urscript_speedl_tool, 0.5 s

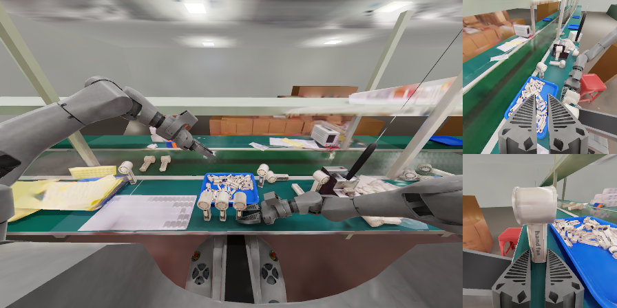R 44 586 403, -91 40 9, 10 3 99, 39. L -95 302 521, 66 71 27, 38 -1 -92, 28. Base. Camera 601, 0 50 87, 100 0 0

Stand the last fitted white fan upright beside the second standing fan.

speedl(in_tool([0.001, -0.003, 0.001, 0.01, 0.01, 0.00]), a=5) # right
rq_move(255) # right
speedl(in_tool([0.000, 0.000, 0.000, 0.00, 0.00, 0.00]), a=5) # left
rq_move(191) # left
set_base([0.000, 0.000, 0.000])
